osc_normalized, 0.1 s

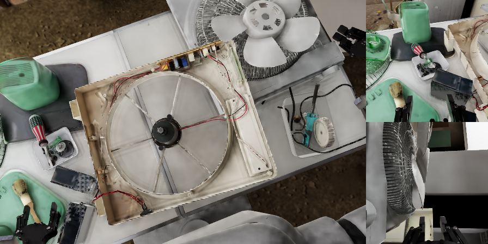R 391 -526 163, 85 53 -9, 10 1 100, 25. L 247 331 126, 85 -22 -48, -25 -97 1, 58. Camera 151 -1 1017, 19 -7 -98, -36 -93 0

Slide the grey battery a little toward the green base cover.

[0.000, 0.000, 0.000, 0.000, 0.000, 0.000, 0.24, 0.003, -0.003, 0.002, 0.000, 0.000, 0.000, -0.65]
